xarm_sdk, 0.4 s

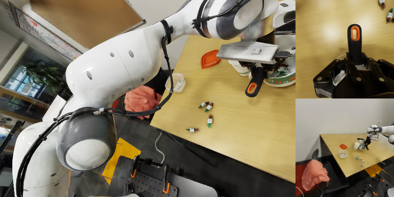R 573 -448 128, -17 12 -98, 45 89 3, 36. Camera 214 -519 636, 38 71 -59, 25 -69 -67
arm.set_servo_cartesian([572.7, -448.1, 128.4, 178.2, -11.9, 153.4])
arm.set_gripper_position(346)

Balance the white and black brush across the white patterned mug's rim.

arm.set_servo_cartesian([571.3, -455.2, 106.4, 180.2, -12.4, 146.3])
arm.set_gripper_position(5)
